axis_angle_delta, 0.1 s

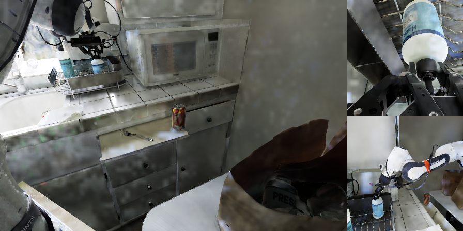R 697 483 395, 39 31 -86, -62 78 0, 34. Camera 1 -410 576, 76 42 -50, 47 -88 -3

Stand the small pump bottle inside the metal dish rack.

position: -0.1 -0.1 -0.3; rotation: -0.32 0.63 0.71 0.6; gripper: 6.0
